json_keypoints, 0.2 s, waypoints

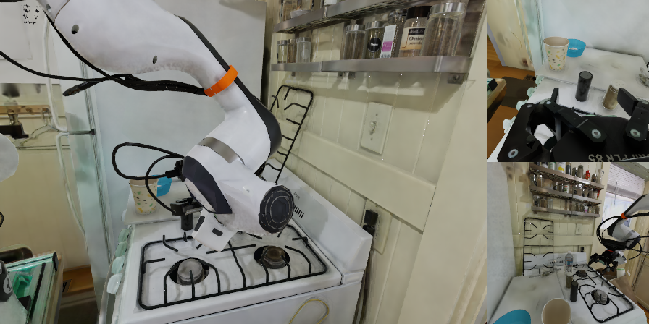R 434 53 179, -7 92 -38, 99 10 4, 87. Camera 252 -535 496, 45 83 -33, 89 -46 5
{"arm": {"points": [442.5, -57.6, 224.6, 380.3, 47.7, 176.5, 486.9, 58.2, 181.2]}}

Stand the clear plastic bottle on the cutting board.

{"arm": {"points": [542.4, -91.7, 220.7, 468.3, 6.7, 174.8, 573.3, 28.1, 176.1]}}
